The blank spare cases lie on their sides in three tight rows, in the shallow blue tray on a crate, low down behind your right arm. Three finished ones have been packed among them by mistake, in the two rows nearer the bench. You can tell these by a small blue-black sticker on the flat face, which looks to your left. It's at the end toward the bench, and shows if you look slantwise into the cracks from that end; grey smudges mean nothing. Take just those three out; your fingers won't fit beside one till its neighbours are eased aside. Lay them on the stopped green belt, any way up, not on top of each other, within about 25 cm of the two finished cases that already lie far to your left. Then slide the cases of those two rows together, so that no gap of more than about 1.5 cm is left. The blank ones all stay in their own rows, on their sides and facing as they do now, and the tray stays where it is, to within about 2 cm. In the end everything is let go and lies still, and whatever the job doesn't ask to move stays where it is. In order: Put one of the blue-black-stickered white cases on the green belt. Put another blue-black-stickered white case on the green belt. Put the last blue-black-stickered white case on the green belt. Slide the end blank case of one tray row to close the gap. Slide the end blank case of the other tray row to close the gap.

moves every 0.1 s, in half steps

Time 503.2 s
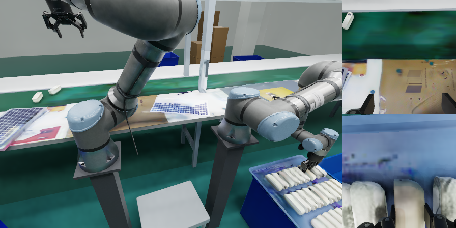C533 R723728425500600500597500526039 L387529452487589545597502524087

R496486499 L504502501500500500473
R496474499 L508504500501500498473
R498438499 L518508501501500496473
R501402502 L527512501
R492354506 L543518503500500492484
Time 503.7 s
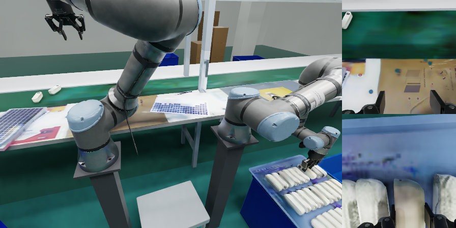C533 R722723425499600500597501526039 L388530452488589545597501524061

R481318510499500502490 L553524503501500490500
R463292515498502506490 L571532504499502487500
R447278521498502508490 L583538505500502485500
R436272525497502510490 L598544505500502484500
R428268525497502510490 L608548505501502482500
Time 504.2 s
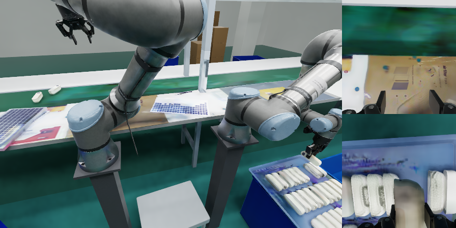C533 R716693427496600499597504525039 L399535453494589545597494524060

R425268526497502510490 L616552505501502480500
R423268526497502512490 L621554504501502480500
R418270528497502512490 L623554505502502478500
R413270531497500512490 L625554505502502478500
R404276537497500512490 L625554505502502478500
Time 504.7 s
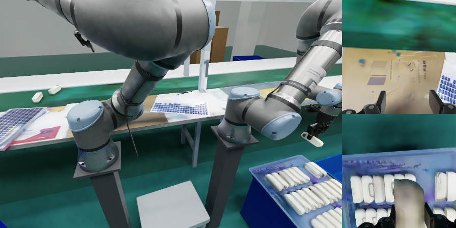C533 R705659431490599497596511524039 L417543454505589545596483522060

R396280543497500512490 L625554505502502478500
R381290552496502514490 L625554505502502478500
R371298559496502515490 L625556505502502478500
R358314571495502519490 L627556506500502477500
R345328580494500521490 L627556506499502479500
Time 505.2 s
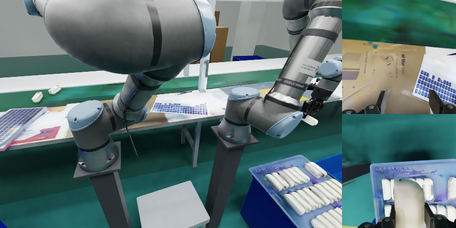C533 R687628440482598495595519523039 L435551455515587546594472521060

R332348591493500525490 L627554506499502479500
R322364598493500525490 L625556505499502479500
R312386604493500527490 L625556505502502478500
R306402609493500527490 L625556505502502478500
R297420606493500527490 L625556505502502478500
